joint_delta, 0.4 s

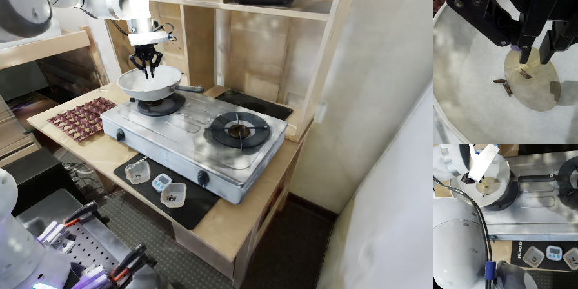R joints 33 39 -14 -70 9 106 -42, 666 297 238, -4 -1 -100, 87 -49 -3, 19. Camera 101 -466 624, 61 44 -65, 58 -81 -1

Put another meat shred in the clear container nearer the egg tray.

R484491533457469551282499
